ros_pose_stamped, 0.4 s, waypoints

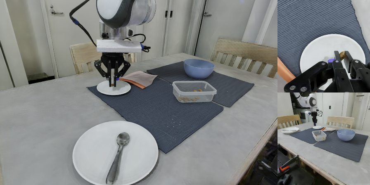R 695 193 49, 2 2 -100, 44 90 3, 14. Camera 194 504 324, 66 -59 -47, -65 -76 5
pose: {position: {x: 0.6948, y: 0.1932, z: 0.0489}, orientation: {x: 0.224, y: 0.974, z: 0.014, w: 0.005}}
gripper: {position: 0.0136}

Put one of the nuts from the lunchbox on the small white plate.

pose: {position: {x: 0.6959, y: 0.1835, z: 0.0499}, orientation: {x: 0.238, y: 0.971, z: 0.001, w: 0.000}}
gripper: {position: 0.0003}
